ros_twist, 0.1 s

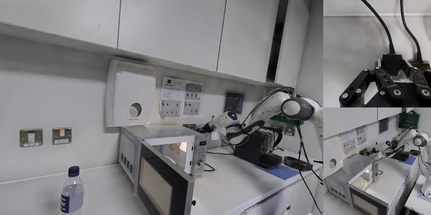R 784 74 181, 81 5 -58, -5 100 2, 48. Camera -119 960 484, 86 -51 -10, -50 -86 10

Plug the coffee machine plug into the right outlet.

twist: {linear: {x: 0.000, y: 0.000, z: 0.000}, angular: {x: -0.01, y: -0.03, z: 0.00}}
gripper: {position: 0.007}
